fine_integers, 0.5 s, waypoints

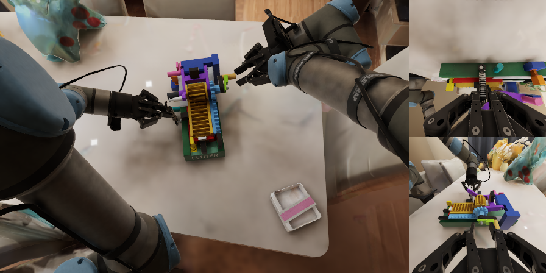R 604 38 156, -21 79 -58, 97 25 0, 40. L 495 254 91, 23 -85 -47, 97 26 0, 18. Camera 84 12 758, 45 15 -88, 16 -98 -8
60368,3772,15554,-13972,-18153,-7226,4017,49518,25435,9112,13185,17114,-7863,1766

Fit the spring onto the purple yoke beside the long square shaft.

60392,3781,15571,-13970,-18157,-7236,3991,49579,24842,9080,13184,17107,-7867,36
